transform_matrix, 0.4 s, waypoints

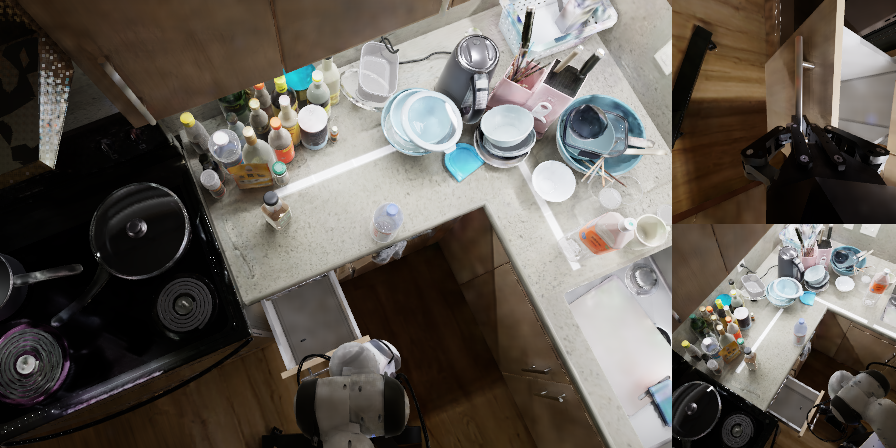R 376 -11 -205, 36 37 -86, 84 27 47, 13. Camera 444 6 1464, 23 -2 -97, -7 -100 1
matrix: -0.411 0.839 0.356 0.376 0.886 0.275 0.375 -0.011 0.217 0.470 -0.856 -0.205; gripper: 0.013

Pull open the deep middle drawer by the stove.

matrix: -0.400 0.879 0.262 0.314 0.884 0.294 0.363 -0.030 0.242 0.376 -0.894 -0.205; gripper: 0.000
